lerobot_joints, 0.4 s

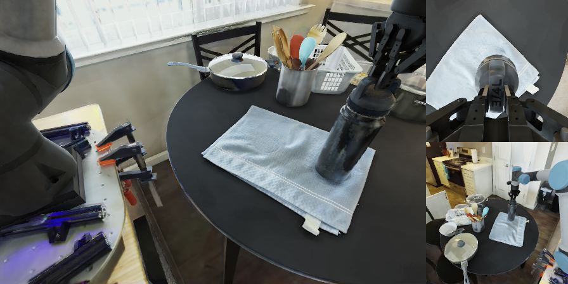R joints -209 -60 82 -112 -90 -4, 653 -215 291, 0 0 -100, -42 -91 0, 18. Camera 206 -389 484, 32 65 -69, 88 -48 -4
{"j1.pos": -209.4, "j2.pos": -60.1, "j3.pos": 82.3, "j4.pos": -112.3, "j5.pos": -90.1, "j6.pos": -4.5, "grip.pos": 21}

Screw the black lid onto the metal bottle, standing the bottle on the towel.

{"j1.pos": -209.4, "j2.pos": -59.8, "j3.pos": 82.3, "j4.pos": -112.3, "j5.pos": -90.1, "j6.pos": -4.5, "grip.pos": 0}
